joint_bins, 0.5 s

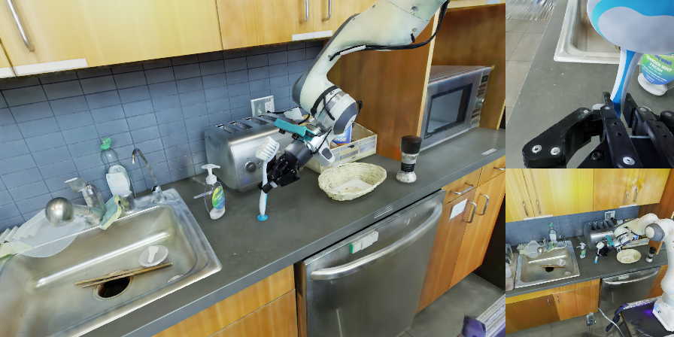R joints 5 37 8 -109 80 126 40, 591 315 103, 3 87 -50, 100 -3 0, 19. Camera 1 642 479, 81 -41 -42, -49 -86 -11

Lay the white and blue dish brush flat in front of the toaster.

158 109 113 125 79 160 182 1
